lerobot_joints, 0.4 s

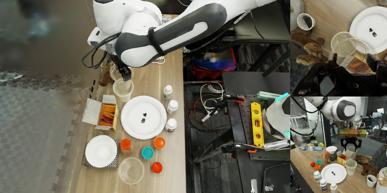R joints -5 34 -3 -91 1 126 -41, 691 -93 229, 0 -1 -100, -52 86 -1, 61. Camera 571 318 854, 3 -45 -89, -100 -7 0
{"j1.pos": -5.0, "j2.pos": 34.5, "j3.pos": -3.2, "j4.pos": -91.0, "j5.pos": 1.2, "j6.pos": 125.9, "j7.pos": -40.6, "grip.pos": 75}

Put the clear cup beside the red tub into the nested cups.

{"j1.pos": -5.4, "j2.pos": 35.7, "j3.pos": -2.9, "j4.pos": -88.7, "j5.pos": 1.9, "j6.pos": 124.6, "j7.pos": -40.9, "grip.pos": 75}
